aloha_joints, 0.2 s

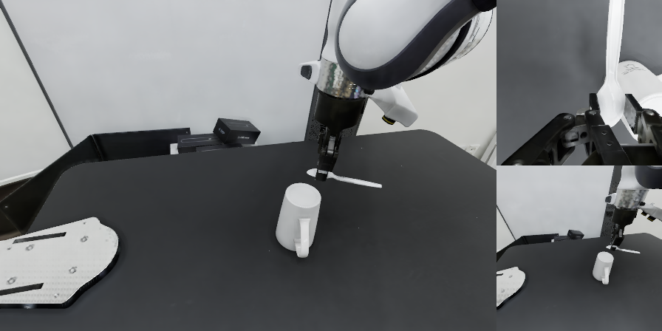R joints 11 31 7 -106 -5 136 -38, 610 198 151, -1 0 -100, -86 52 1, 30. Camera 271 448 463, 76 -21 -61, -25 -97 2
[0.194, 0.535, 0.128, -1.850, -0.082, 2.377, -0.664, 0.34]

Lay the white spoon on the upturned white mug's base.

[0.242, 0.498, 0.129, -1.839, -0.071, 2.342, -0.545, 0.00]
